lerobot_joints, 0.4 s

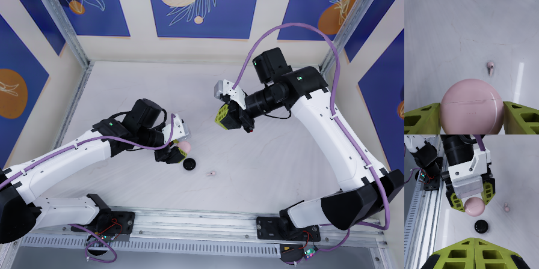R joints 26 82 91 -72 -48 -48, 219 -64 307, -6 80 -60, 99 -1 -11, 0. L joints -39 71 52 -33 25 25, 207 47 165, 16 -67 -72, -96 -29 5, 50. Camera -132 -38 836, 50 3 -86, 4 -100 -1
{"right_j1.pos": 26.2, "right_j2.pos": 82.4, "right_j3.pos": 91.3, "right_j4.pos": -72.3, "right_j5.pos": -47.6, "right_j6.pos": -47.8, "right_grip.pos": 0, "left_j1.pos": -38.8, "left_j2.pos": 70.7, "left_j3.pos": 52.1, "left_j4.pos": -33.4, "left_j5.pos": 24.9, "left_j6.pos": 25.1, "left_grip.pos": 53}

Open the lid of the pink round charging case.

{"right_j1.pos": 28.8, "right_j2.pos": 84.9, "right_j3.pos": 70.4, "right_j4.pos": -45.4, "right_j5.pos": -58.1, "right_j6.pos": -55.6, "right_grip.pos": 0, "left_j1.pos": -35.2, "left_j2.pos": 68.5, "left_j3.pos": 50.3, "left_j4.pos": -30.0, "left_j5.pos": 35.3, "left_j6.pos": 35.2, "left_grip.pos": 8}
